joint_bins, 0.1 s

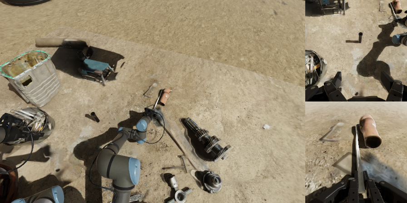R joints -79 -150 -74 4 82 7, 934 -205 26, 79 -1 -62, -1 -100 0, 15. L joints -46 -53 -111 -85 72 41, 373 266 428, 48 0 -88, -1 -100 -1, 87. Camera 328 -442 1171, 52 21 -83, 37 -93 0

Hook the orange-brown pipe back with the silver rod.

128 130 124 130 128 128 0 128 128 128 128 128 128 255
